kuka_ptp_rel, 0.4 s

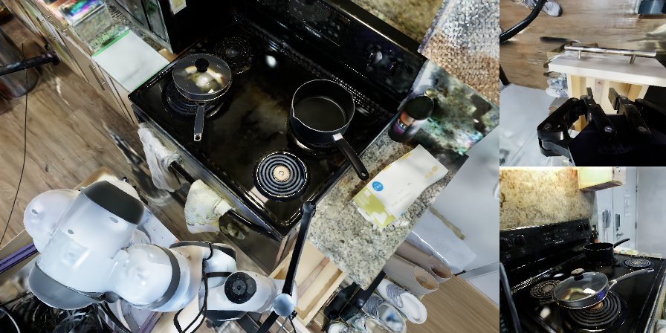R joints -103 20 27 -146 -36 183 -41, 216 -484 17, 24 -29 -93, 3 96 -29, 34. Camera 73 -473 1190, 31 28 -91, 68 -73 0

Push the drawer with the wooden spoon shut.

PTP_REL {A1 -3.96, A2 4.94, A3 -4.07, A4 -1.38, A5 -1.68, A6 5.39, A7 -7.04}
GRIP(29.7)
